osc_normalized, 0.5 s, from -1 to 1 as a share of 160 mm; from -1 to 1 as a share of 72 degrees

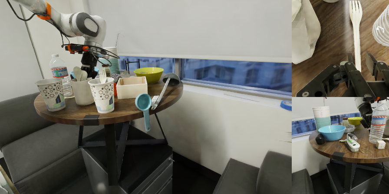R 453 77 35, -49 -1 -87, -2 100 -1, 29. Camera 72 -587 246, 74 55 -37, 58 -81 -5

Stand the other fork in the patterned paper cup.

[0.002, -0.003, -0.054, 0.002, 0.000, -0.001, 0.36]
